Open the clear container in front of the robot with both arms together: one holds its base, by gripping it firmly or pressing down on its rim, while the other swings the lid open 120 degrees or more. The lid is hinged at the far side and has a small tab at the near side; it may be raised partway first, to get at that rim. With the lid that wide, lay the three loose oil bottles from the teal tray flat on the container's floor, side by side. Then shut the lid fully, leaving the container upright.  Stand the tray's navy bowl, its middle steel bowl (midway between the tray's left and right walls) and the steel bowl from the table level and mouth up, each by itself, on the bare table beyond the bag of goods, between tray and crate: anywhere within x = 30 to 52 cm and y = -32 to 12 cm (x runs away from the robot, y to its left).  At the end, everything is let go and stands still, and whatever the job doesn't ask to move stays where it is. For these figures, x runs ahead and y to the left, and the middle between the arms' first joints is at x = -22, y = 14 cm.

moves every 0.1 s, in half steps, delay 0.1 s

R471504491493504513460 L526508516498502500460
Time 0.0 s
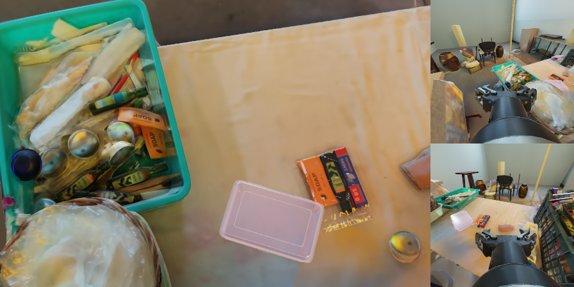C568 R613708309460558571587500549103e616657169 L392668290521556580597500475104e411639149

R442508480488508525460 L551516529494506503460
R409512471484512538466 L585520546492510503460e458460520
R394512466480516544484 L596524553492512503460e445450530
R382512463479516548495e465492467 L612534551488514505467
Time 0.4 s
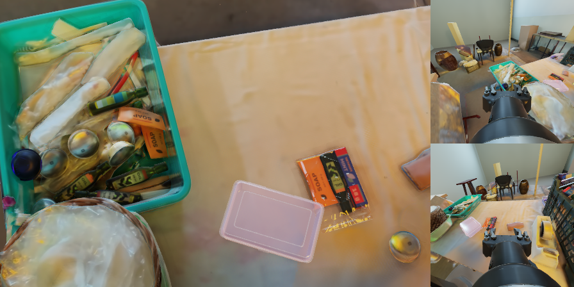C568 R597711303453555569588528539062e610658166 L405672298523560577596500470051e404635154

R376512462479516550500e469482467 L614534555486512505479
R375520454475516551500 L620528561488516503492e410456589
R373518456475516553500 L616530559490516505500e406440610
R374514460477516552500e449492469 L610536556488514505500
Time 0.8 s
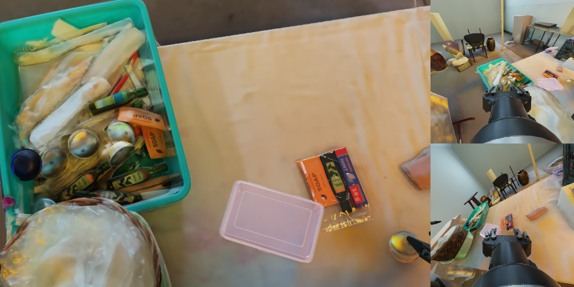C568 R575713296443548567577560522061e602658160 L424678310527566570593501464031e390629168

R376512462479518550500e459480470 L614536553486514503500
R375518454475518551500 L610534554488512505500
R375514456475518553500 L608536552488512505500
R382516465479516548500e460490482 L604538534484508506500
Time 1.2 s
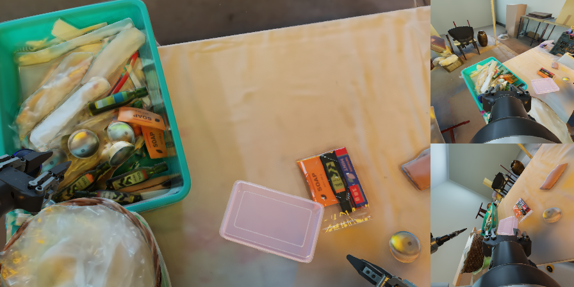C568 R546716287436535568546589498061e589657154 L450686323531573561589500455031e375620204

R389522471478514546500e483490490 L599538523483502508500
R400534484481510534500 L602544494479498510500
R412540505486510525500 L602550472475492512500
R431540531495506515500e509552533 L604552452473490513500
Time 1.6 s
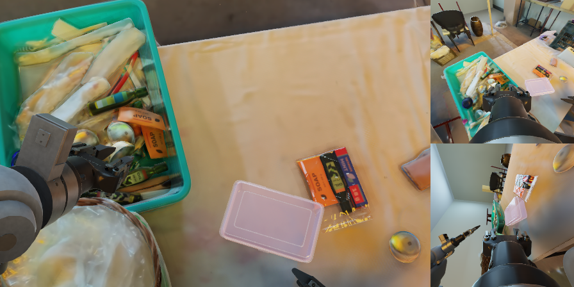C568 R527721284434527570523596485061e582658153 L468693324525583551591499458031e375614236

R444546542499502506500e535558545 L605552444473490513500
R455542535 L601554444473490513500
R463534532 L595554449473488513500e615490654
R482520520e535522529 L576560454479490510500e606506616
